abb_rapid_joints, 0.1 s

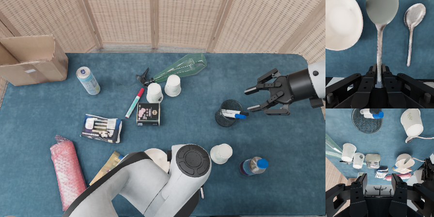R joints -23 -9 1 -136 41 100 2, 417 -253 273, -5 71 -70, -100 -7 -1, 45. L joints -23 -13 -40 -161 -29 145 -87, 164 -60 102, -14 -2 -99, 9 -100 1, 8. Camera 148 10 848, 37 0 -93, 5 -100 1
T_ROB_R: MoveAbsJ [-23.0,-8.7,0.8,-135.8,40.6,100.2,1.6], vmax, fine, tool0;
T_ROB_R: g_MoveTo 44.9;
T_ROB_L: MoveAbsJ [-22.7,-13.0,-40.3,-161.4,-28.6,145.2,-87.5], vmax, fine, tool0;
T_ROB_L: g_MoveTo 7.7;

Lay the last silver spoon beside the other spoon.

T_ROB_R: g_MoveTo 45.3;
T_ROB_L: MoveAbsJ [-20.2,-6.6,-44.4,-159.2,-19.9,150.8,-94.1], vmax, fine, tool0;
T_ROB_L: g_MoveTo 0.2;
